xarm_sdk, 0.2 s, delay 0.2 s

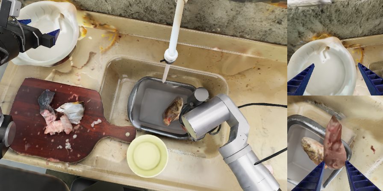R 343 -317 122, 9 -4 -100, -87 -49 -6, 48. L 535 213 307, 80 -15 -59, -16 -99 3, 103. Camera 198 -178 962, 26 4 -97, 20 -98 1
right.set_servo_cartesian([342.6, -317.2, 122.4, -176.6, -4.5, -61.0])
right.set_gripper_position(393)
left.set_servo_cartesian([534.8, 213.1, 307.3, 176.8, -53.9, -6.7])
left.set_gripper_position(850)

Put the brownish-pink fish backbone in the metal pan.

right.set_servo_cartesian([358.0, -210.0, 89.5, -176.5, -8.0, -44.4])
right.set_gripper_position(365)
